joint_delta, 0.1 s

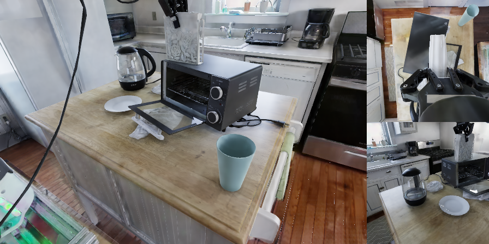R joints -7 24 3 -74 -20 98 -86, 675 -142 345, -2 -31 -95, -100 9 -1, 40. Camera -9 -562 415, 72 45 -53, 51 -86 -4

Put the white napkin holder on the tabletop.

R503489501530498456488460
